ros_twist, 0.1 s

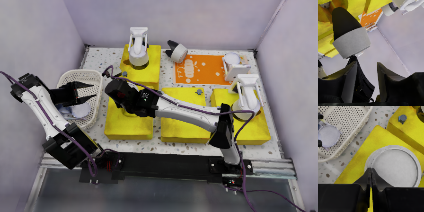R 226 210 253, 69 54 -49, 60 -80 -2, 3. L 226 318 273, 57 -53 -63, 81 22 55, 35. Camera -165 18 893, 47 3 -88, 4 -100 -1

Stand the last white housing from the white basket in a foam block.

right_twist: {linear: {x: 0.000, y: 0.000, z: 0.007}, angular: {x: -0.02, y: -0.01, z: -0.02}}
right_gripper: {position: 0.000}
left_twist: {linear: {x: 0.000, y: 0.000, z: 0.000}, angular: {x: 0.00, y: 0.00, z: 0.00}}
left_gripper: {position: 0.036}
